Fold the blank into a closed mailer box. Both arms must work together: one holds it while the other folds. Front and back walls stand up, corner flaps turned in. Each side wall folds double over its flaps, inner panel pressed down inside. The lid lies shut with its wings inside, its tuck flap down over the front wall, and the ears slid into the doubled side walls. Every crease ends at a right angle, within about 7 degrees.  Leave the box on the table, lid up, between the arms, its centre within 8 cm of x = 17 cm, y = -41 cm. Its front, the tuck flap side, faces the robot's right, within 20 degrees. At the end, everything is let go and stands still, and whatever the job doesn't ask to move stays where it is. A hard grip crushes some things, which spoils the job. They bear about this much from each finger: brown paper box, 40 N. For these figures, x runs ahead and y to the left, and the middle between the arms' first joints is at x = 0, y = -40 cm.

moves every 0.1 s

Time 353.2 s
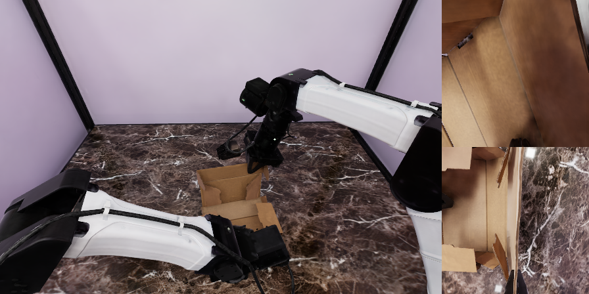C540 R518611354470595498480496598001 L510643324511579560482561423000

R500500502501502500514 L500509501
R501501505503503499514 L500509501
R495500506507503499527 L500509502
R490500506510503498517 L501508502
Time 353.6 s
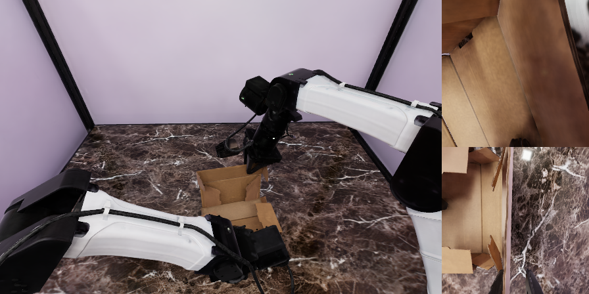C540 R517611357468595501480492598025 L510643324511580559482560422000

R487500507513504496527 L501508502
R486499506514505494517 L500508502
R487502511512505494521 L500508502
R490505518511505496511 L499508501
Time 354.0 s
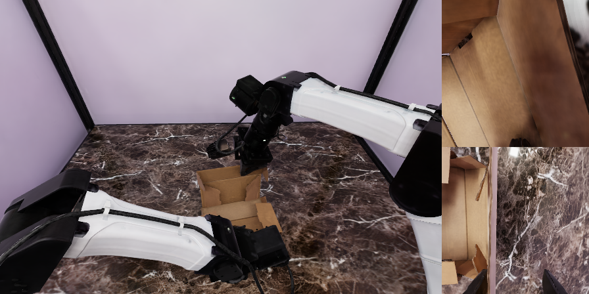C540 R512609359469594513479480596053 L510643324511580559482560422000

R495512527508506497507 L500508501
R496525531504506496500 L500508501
R497539533500505494500 L499508502
R499545536499505494500 L500508502
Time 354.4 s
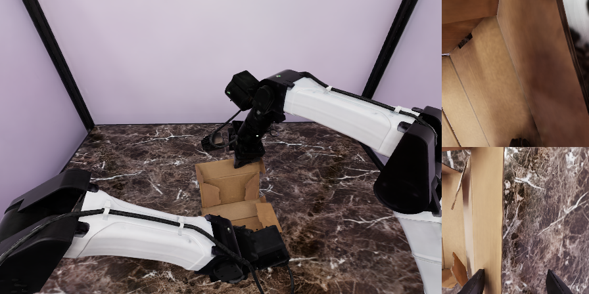C540 R508611367467592519482474595056 L510643324511580559482560422000

R501549533498504494500 L500508501
R502549528499503494500 L499508501
R500546525499502495500 L500508501
R499545523499501496500 L500508501
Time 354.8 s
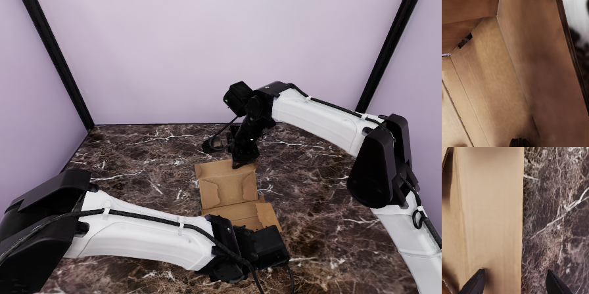C540 R508621376469593519482475595056 L510643324511580559482560422000

R499544521499501496500 L499508501
R500543516499502496500 L500508501
R501537510498502496500 L500508501
R501534506498502497500 L499508501
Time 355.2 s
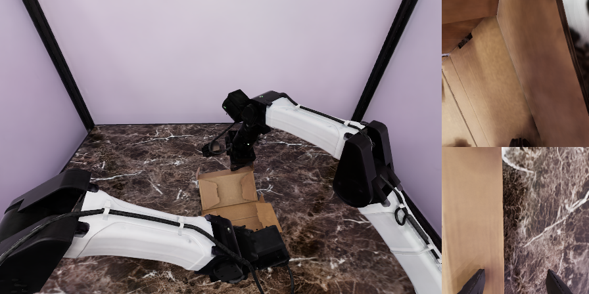C540 R507629382470593519482474595056 L510643324511580559482560422000

R501530504498502497500 L500508502
R502530504498502497500 L499508501
R503531502497502496500 L499508501
R503534500497502496500 L500508501
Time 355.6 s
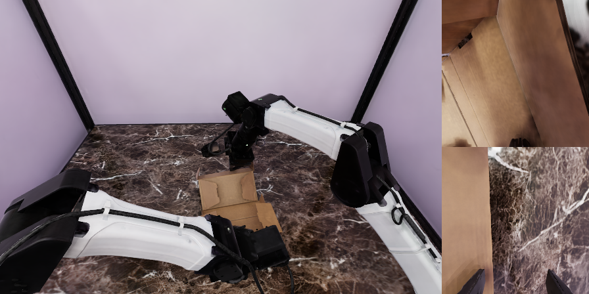C540 R506631384469593521482473595056 L510643324511580559482560422000

R503534498497502496500 L499508502
R504529498497502496500 L500508501
R505529497496502496500 L499508501
R505529497496502496500 L500508501
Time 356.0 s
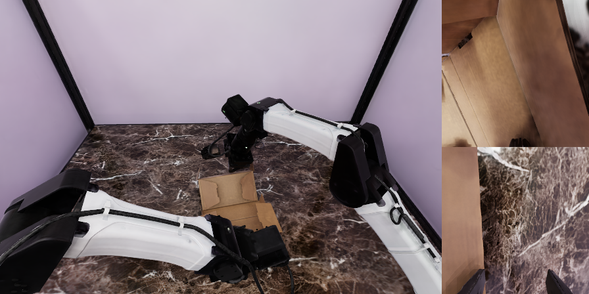C540 R506633384468592521482472594056 L510643324511580559482560422000

R505530496496502495500 L499508501
R506530495496502495500 L499508502
R506530494495502495500 L499508501
R507529494495502495500 L500508501
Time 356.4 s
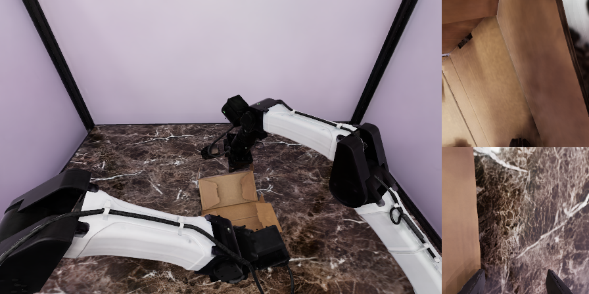C540 R505634385468592522483472594056 L510643324511580559482560422000

R507527494495502495500 L499508501
R507527494495502495500 L500508501
R506526494496502495500 L500508501
R506519495497502496500 L500508502
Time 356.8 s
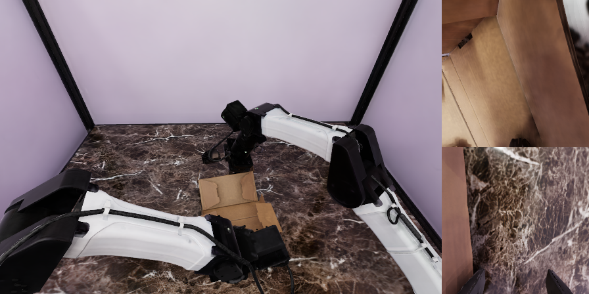C540 R506639385469593520482474595056 L510643324511580559482560422000

R504509497498502497500 L499508502
R505507494497502497500 L499508501
R506506493497501496500 L500508501
R506506493497501497500 L499508501
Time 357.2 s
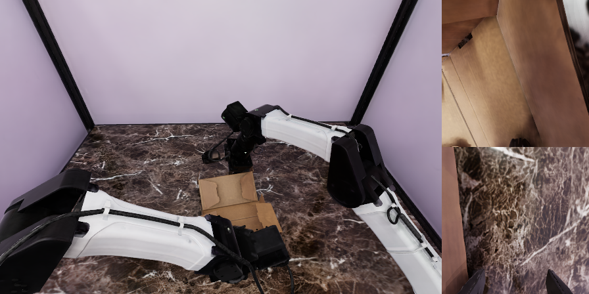C540 R506639385470593522483472595056 L510643324511580559482560422000

R506505494497501497500 L499508502
R505505495497501498500 L499508501
R504504494497500498500 L499508501
R504504494497500498500 L499508501
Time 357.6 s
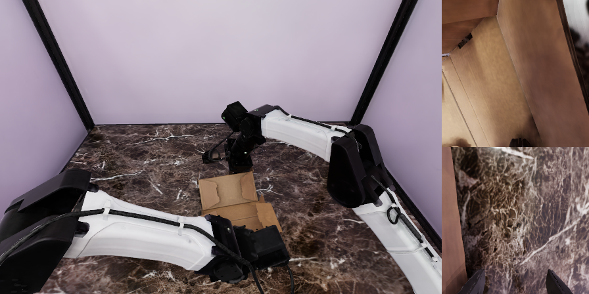C540 R507639386470593522484472595056 L510643324511580559482560422000

R503504494497500498500 L499508501
R503504494497500498500 L499508501
R503503495497500498500 L499508502
R502503495497500499500 L499508502
R501503495 L499508501
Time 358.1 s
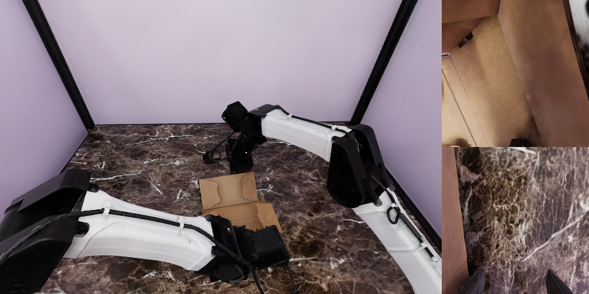C540 R507639385471593521484473595056 L510643324512580559482560422000

R500503496 L499508501
R500503496 L499508502
R500503496 L499508501
R500503496 L499508502
R500503496 L499508502
R500503496 L499508502
R500503496 L499508502
R499503496 L499508501
R500503496 L499508502
R500503496 L499508502
R499492500 L499507502
R498481504 L499506501
R498467503498505501500 L499506502
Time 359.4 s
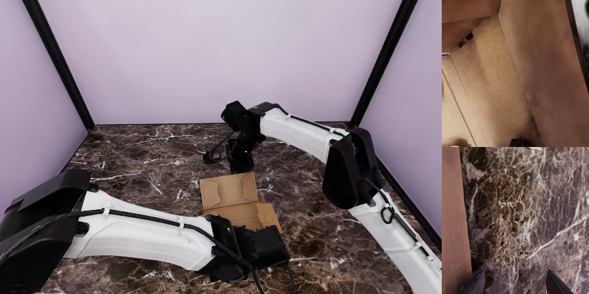C540 R508639384475595517484479596056 L510643324512580559482560422000

R497452503500510504500 L499505502
R496444504502513507500 L499505501
R496444504504517509500 L499505502
R494450506506520511500 L499505502
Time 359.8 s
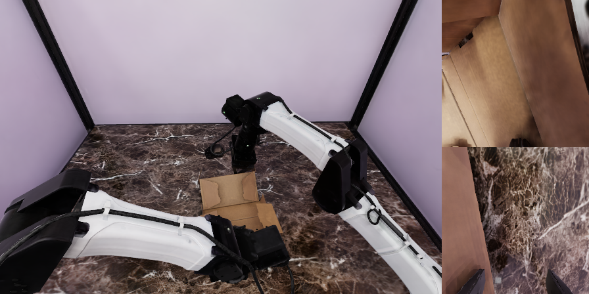C540 R511634380479597511496487599056 L510643324512580559482560422000

R493453506507524513500 L499505501
R493448505508526514500 L499505502
R493442502509527516500 L499505502
R490445502509526516500 L499505502
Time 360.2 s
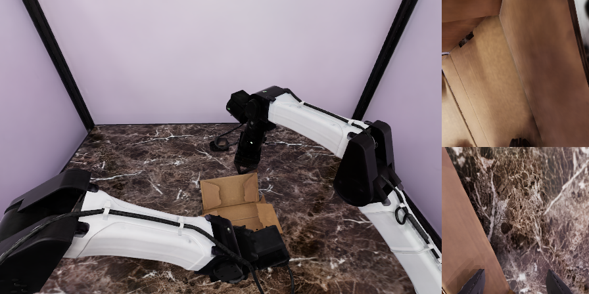C540 R516628376481597512521492597056 L510643324512580559482560422000

R487454508510526516500 L499505502
R487453508511527516500 L499505502
R487449506511526516500 L499505502
R488447505511526515500 L499505502
